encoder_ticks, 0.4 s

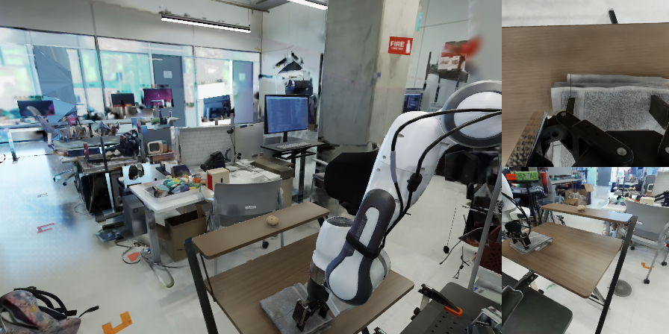R joints 16 46 4 -125 8 178 11, 518 195 13, 10 11 -99, 1 99 11, 88. Camera 96 694 676, 79 -54 -28, -56 -83 0
2230,2566,2092,627,2137,4075,2177,88

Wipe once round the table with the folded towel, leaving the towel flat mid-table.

2111,2568,2115,577,2104,4108,2098,88
